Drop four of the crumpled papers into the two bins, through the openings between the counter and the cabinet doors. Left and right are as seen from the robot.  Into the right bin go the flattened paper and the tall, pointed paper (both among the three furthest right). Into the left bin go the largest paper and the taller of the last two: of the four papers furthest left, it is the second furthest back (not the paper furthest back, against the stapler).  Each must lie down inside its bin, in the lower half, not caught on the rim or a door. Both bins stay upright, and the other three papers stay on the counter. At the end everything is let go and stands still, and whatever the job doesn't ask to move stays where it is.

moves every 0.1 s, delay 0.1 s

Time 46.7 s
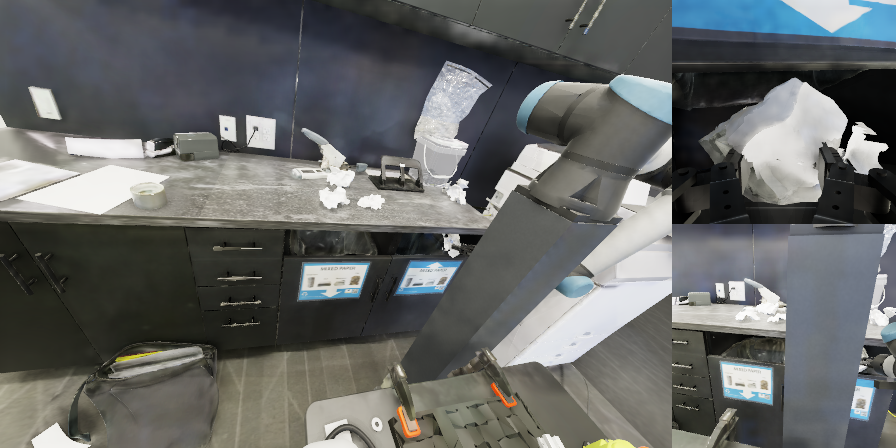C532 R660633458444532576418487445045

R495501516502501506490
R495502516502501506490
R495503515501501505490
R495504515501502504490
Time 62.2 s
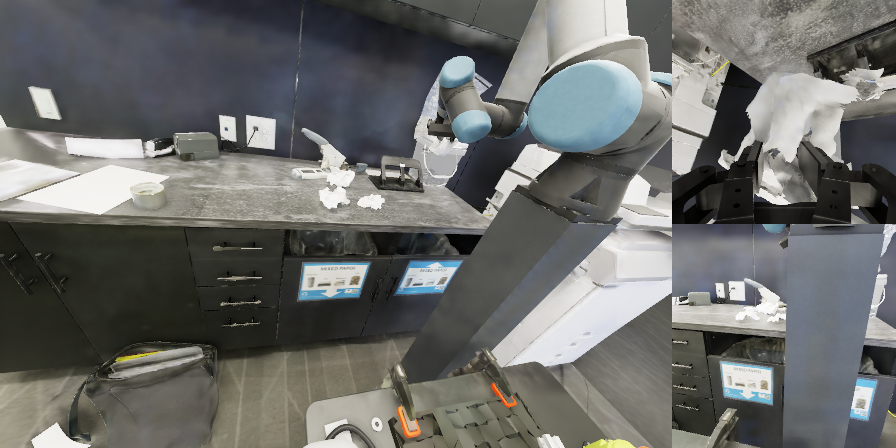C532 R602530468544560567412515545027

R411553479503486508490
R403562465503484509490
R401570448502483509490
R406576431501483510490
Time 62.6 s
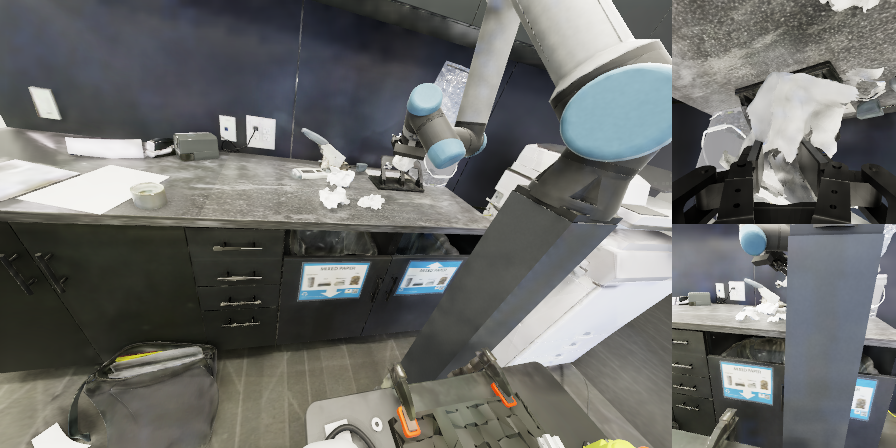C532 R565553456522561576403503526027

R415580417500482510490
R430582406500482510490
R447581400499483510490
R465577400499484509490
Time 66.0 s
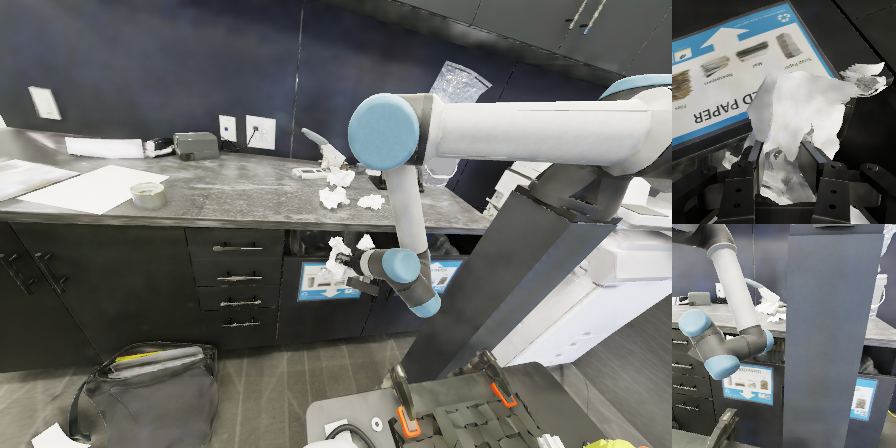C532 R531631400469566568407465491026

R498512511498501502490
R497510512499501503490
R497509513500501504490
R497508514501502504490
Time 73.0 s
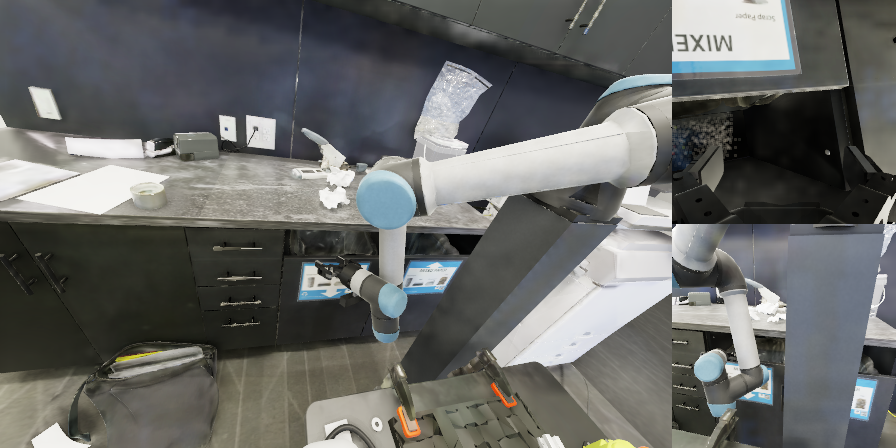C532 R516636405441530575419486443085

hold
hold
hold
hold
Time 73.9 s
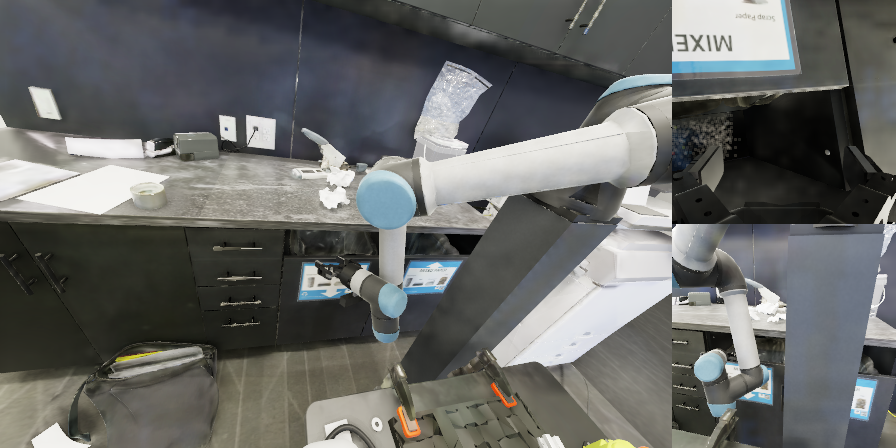C532 R516636405441530575419486442085

done
